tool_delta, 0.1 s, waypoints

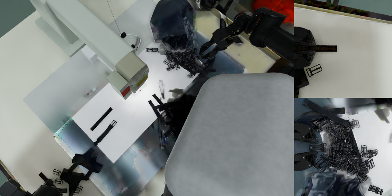R 292 903 461, -46 88 -14, -47 -11 87, 18. L -450 912 -169, -27 94 23, 65 0 76, 9. Camera 916, 0 97 24, 100 0 0

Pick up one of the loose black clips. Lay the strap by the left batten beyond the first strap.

R498497500500500501482 L495502502500498499491
